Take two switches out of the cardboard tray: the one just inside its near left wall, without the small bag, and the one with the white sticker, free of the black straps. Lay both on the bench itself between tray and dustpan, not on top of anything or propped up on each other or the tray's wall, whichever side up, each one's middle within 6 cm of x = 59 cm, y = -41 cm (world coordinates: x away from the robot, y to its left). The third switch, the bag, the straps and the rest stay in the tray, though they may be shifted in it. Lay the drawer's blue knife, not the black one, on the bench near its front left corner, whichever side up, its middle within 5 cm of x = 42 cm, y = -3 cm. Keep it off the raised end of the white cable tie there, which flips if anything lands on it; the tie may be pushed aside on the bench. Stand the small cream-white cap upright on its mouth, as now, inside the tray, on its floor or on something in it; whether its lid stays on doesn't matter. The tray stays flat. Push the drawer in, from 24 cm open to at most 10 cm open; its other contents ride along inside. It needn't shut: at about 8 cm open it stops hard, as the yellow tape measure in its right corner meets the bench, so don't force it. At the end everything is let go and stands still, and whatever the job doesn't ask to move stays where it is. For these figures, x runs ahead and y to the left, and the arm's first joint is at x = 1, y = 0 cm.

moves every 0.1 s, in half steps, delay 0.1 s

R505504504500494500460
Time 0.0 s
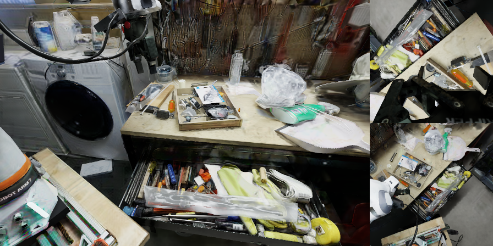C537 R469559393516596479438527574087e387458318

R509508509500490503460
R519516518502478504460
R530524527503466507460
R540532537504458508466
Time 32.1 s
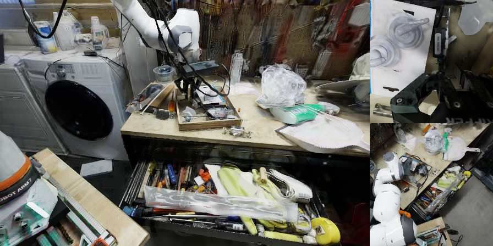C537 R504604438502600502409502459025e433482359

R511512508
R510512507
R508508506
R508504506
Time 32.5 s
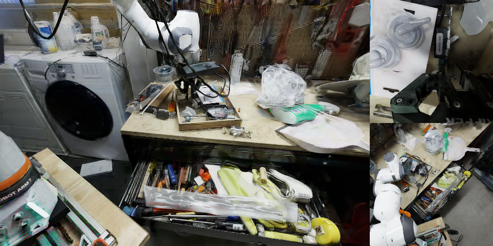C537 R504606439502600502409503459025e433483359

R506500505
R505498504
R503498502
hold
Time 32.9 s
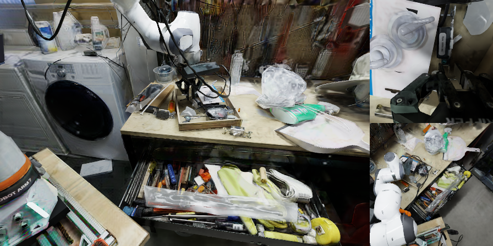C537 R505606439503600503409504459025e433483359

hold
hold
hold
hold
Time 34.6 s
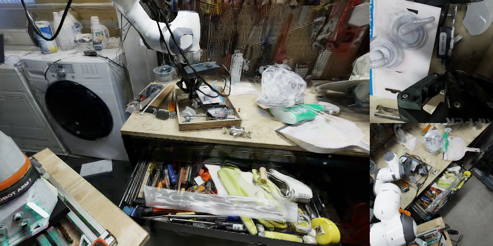C537 R505605439503600502409503459003e433483360

hold
hold
R490498503
R482496504
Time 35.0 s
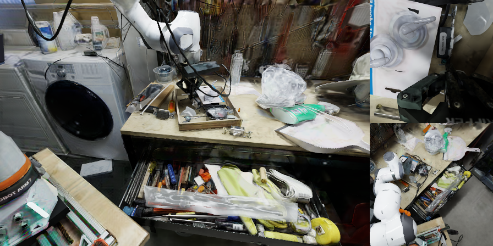C537 R505605439503600502409503458002e433483360

R474490506
R468484507
R472458502
R478432496
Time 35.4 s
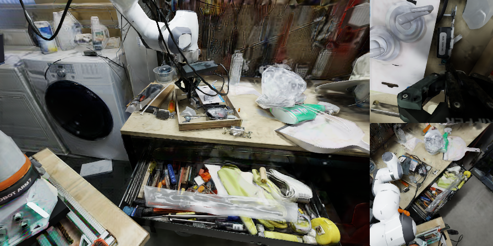C537 R502605442502600502410503457002e432482360

R484406491
R488390489501506498497
R488404489501506498497
R487424491500506500497
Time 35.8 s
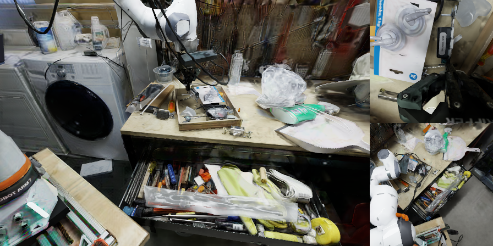C537 R502591441503600501410504456002e429479357

R486456492502506501497
R488480496502506501497
R490494497502506501497
R490498497500506503497
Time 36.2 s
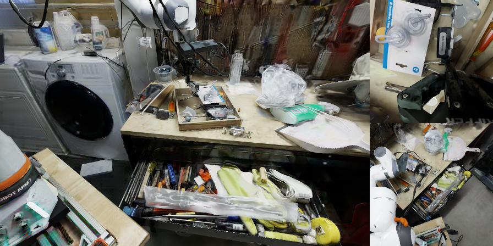C537 R502586441504600501410504456002e427476355

R490498497500506503497
R490498497502506501497
R491496499502506501497
R491496499
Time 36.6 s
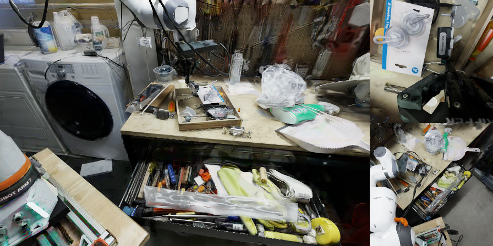C537 R501586441503600501409503458002e427476355

R492496497
R495498496
R495498496
R498500496
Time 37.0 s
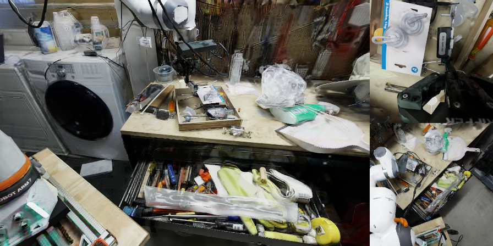C537 R501586441503600501409503459002e426476355

hold
hold
hold
hold
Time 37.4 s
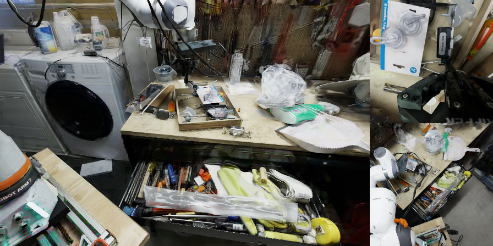C537 R500586440503600501409503459002e426475354

hold
R511500488
R520498475501502498497
R535498451502506501497
R549496432503508500497
R550496428503506500497
R556496427501506498497
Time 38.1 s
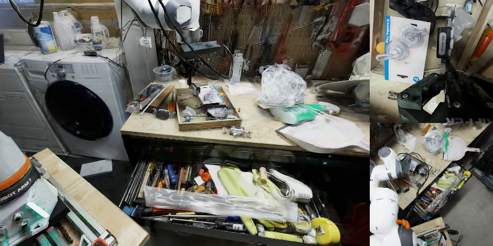C537 R506585432502600500407502464002e427474352

R559498432501506498497
R564500433503506500497
R548502454
R553504457503502500497
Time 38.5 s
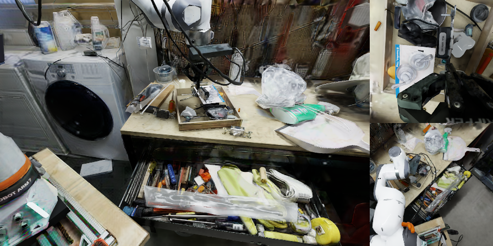C537 R514585421502600500405502469002e428473349

R561506460501502498497
R574508455501504498497
R564508470
R575512475503502500497
